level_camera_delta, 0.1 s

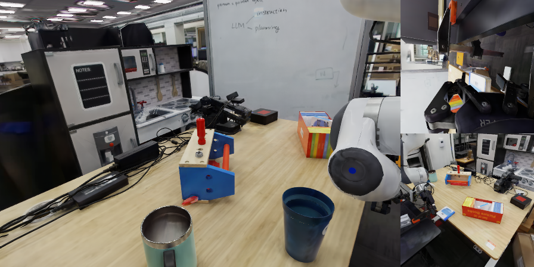R 456 347 464, 70 48 53, -28 87 -42, 74. Camera 386, -2 36 93, 100 6 0

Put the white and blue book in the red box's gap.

R494515508503497504499
